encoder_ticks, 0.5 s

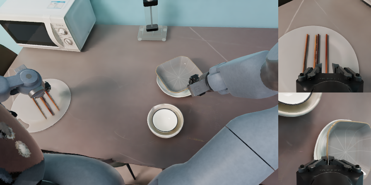R joints -111 -47 34 98 23 10 -2, 534 -320 76, 45 26 -85, 74 42 52, 4. L joints 139 28 -85 -106 -148 -13 -67, 503 405 72, 36 37 -85, 71 -71 0, 27. Camera 9 -211 858, 53 13 -84, 7 -99 -11
785,1509,2433,3165,2311,2160,2027,4,3626,2362,1081,838,367,1903,1291,27

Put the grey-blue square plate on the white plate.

746,1505,2442,3153,2300,2148,2048,18,3626,2362,1081,838,367,1903,1291,28
